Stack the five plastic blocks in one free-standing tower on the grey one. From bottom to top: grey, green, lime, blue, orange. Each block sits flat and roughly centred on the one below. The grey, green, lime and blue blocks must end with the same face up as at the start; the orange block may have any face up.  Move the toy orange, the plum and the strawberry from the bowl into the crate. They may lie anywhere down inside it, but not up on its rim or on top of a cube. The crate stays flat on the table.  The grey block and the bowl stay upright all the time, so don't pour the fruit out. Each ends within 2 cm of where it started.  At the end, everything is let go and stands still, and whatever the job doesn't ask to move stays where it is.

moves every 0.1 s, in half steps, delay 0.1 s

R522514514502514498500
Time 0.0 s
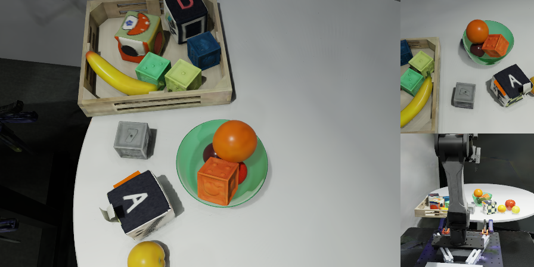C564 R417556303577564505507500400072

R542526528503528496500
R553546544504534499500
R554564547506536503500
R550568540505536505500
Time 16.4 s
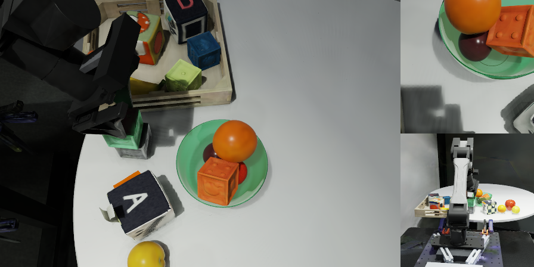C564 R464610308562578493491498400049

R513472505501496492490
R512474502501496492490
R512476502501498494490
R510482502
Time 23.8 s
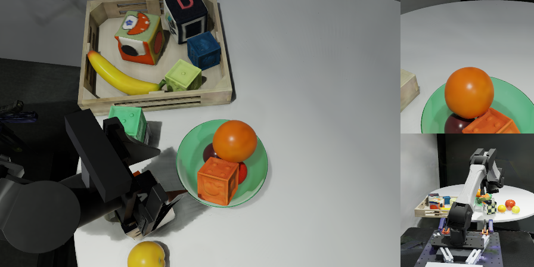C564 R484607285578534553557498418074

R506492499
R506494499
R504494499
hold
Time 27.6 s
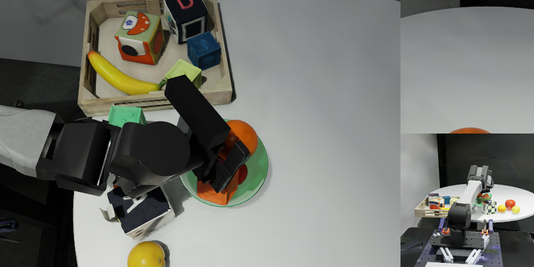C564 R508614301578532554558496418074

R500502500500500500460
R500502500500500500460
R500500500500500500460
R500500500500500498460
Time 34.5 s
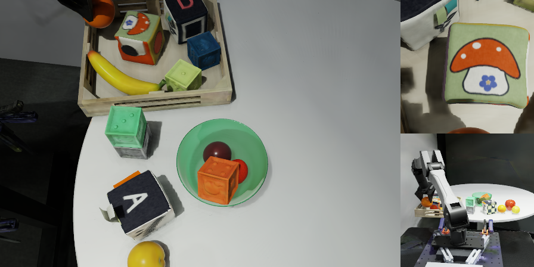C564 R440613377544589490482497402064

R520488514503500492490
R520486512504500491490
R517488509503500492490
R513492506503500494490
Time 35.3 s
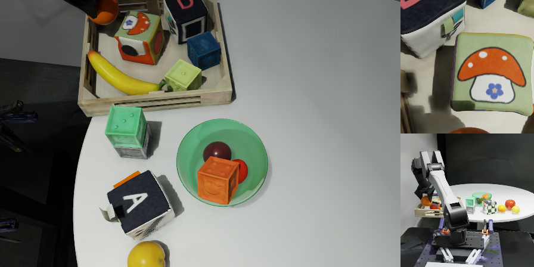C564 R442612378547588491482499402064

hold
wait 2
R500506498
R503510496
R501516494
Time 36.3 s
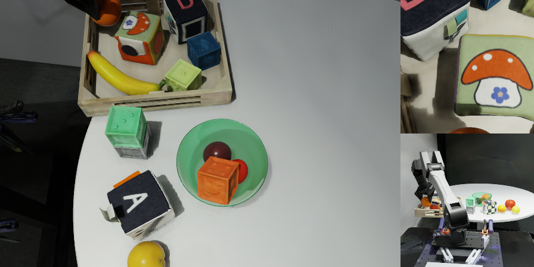C564 R443615379548587492482501402064

R498520491
R498520491
R498522491
R496524489
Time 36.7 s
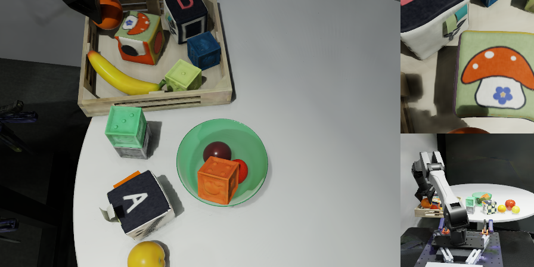C564 R443617379548587492482501402064

R496522491
R496526489
R496526489
R496528491
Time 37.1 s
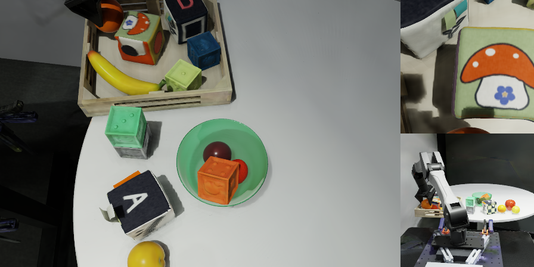C564 R443619379549587492482501402064

R496528489
R496530489
R494534489
R492540486495500505490
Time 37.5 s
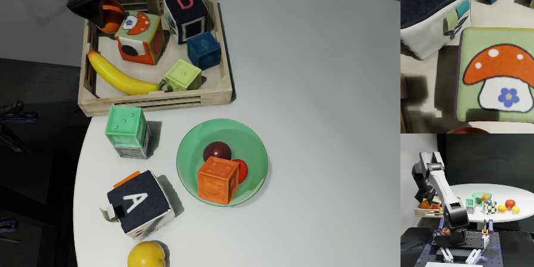C564 R444620380550587493482502402064

R490540486495500507490
R490534486495500505490
R492528486495500505490
R492522486
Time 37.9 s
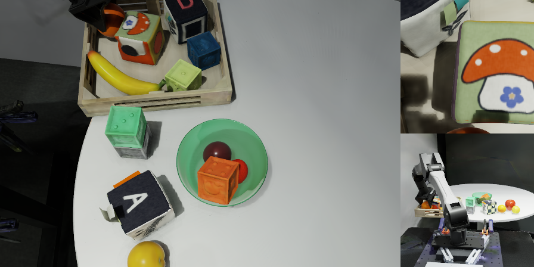C564 R443623379549587493482502402064

R494516489
R494516489
R494516489
R494516489
R494516489
R496510491
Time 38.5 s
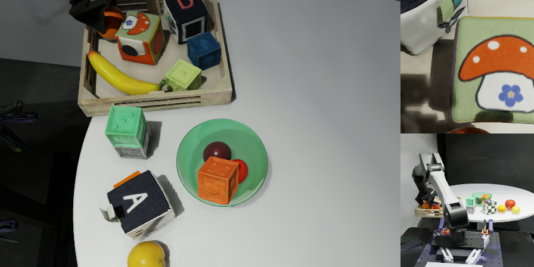C564 R443624379548587492482501402064

R499504494
hold
hold
hold
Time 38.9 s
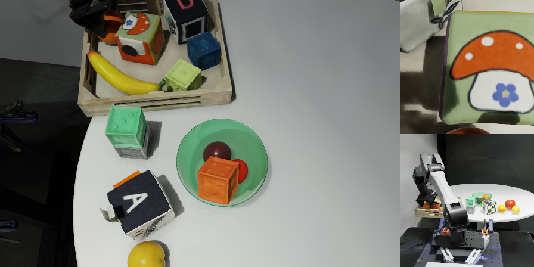C564 R443626378547588491482499402064

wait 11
R500498502502500500514
R500496502502500500510
R498496502502500500510
hold
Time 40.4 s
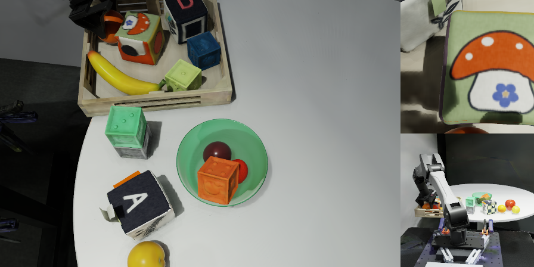C564 R443626378547588491482499402072

hold
R500496502
R501494504
R501492504
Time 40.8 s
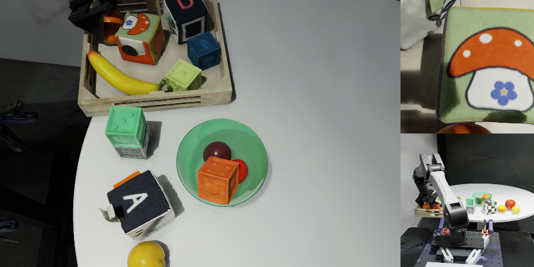C564 R442626377547588490482499402074

R503492505
R503492505
R503492505
R503492505
R504492503
R504492503
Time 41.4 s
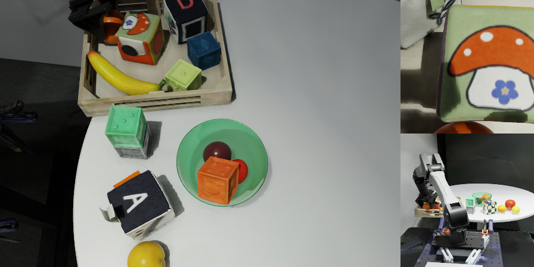C564 R442627378547588491482499402074

R504492501
R502494500
R502496500
hold
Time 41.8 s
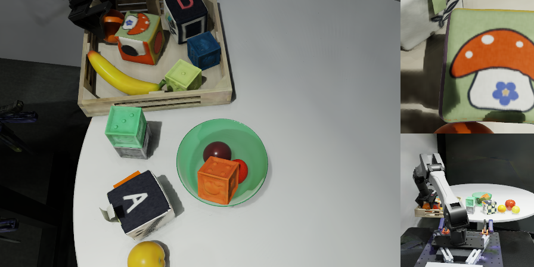C564 R442626378547588492482500402074

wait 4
R494484501
R489464502
R488452500498498502500
R486444497496500501500
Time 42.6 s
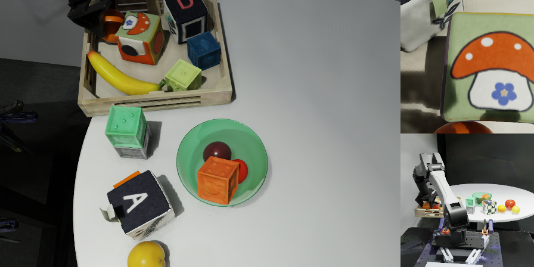C564 R442624378547588492482500402074

R496428491492500497500
R503418484488502490500
R523412464485504483500
R541410445482506478500
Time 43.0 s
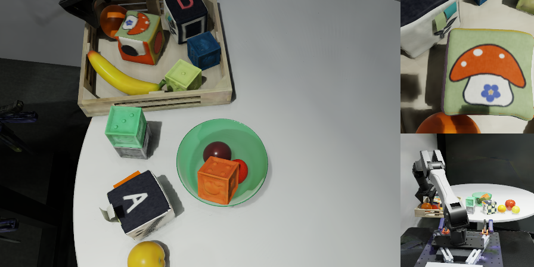C564 R442615376549587490482499402074

R551424432482504476500
R558438419480504476500
R558450415482504478500
R556466417481502480500
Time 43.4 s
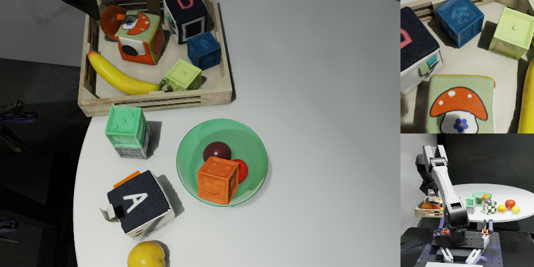C564 R449604368557581484479496402074

R555478421481502480500
R553484420481502482500
R541486443484500485500
R543482443484500485500
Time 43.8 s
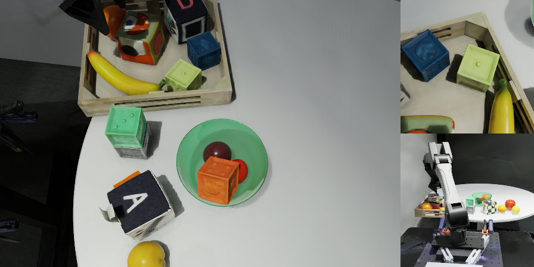C564 R456601355562575478476491403074

R544482437484500485500
R548482426485502483500
R538484438486502485500
R541486434486502487500
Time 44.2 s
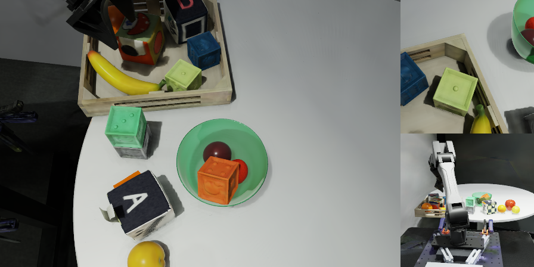C564 R462600345566571473474488404074

R543486435486502487500
R544488427484502487500
R533490441486502489500
R534494435486504489500
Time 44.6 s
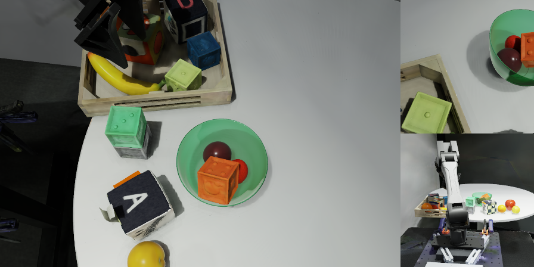C564 R467600335568566469472484405074

R537496434486504489500
R540500426484504489500
R534498439488504490500
R534502435486504489500
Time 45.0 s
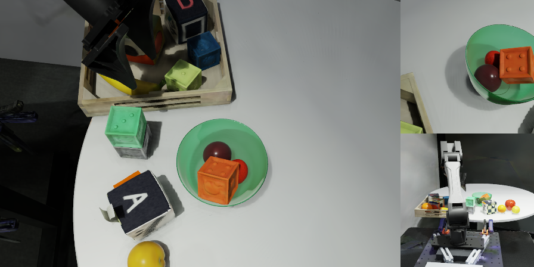C564 R472600324570562465469482407074

R534506437486502489500
R534510435485502491500
R531510441487502492500
R526514446489504494500
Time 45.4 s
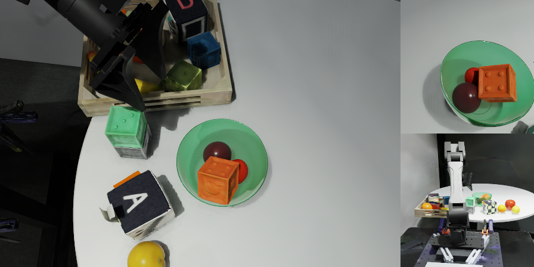C564 R477600314572557461467480408074

R520524459488502498500
R514530468490502500500
R509534473489502502500
R506542477491502504500
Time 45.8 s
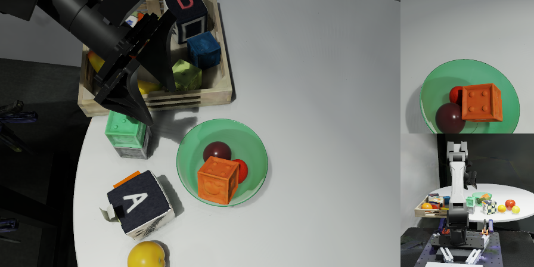C564 R481598308575552459464479409074

R502546476491502506500
R502548476491502506500
R500552476490502508500
R500554478492502509500
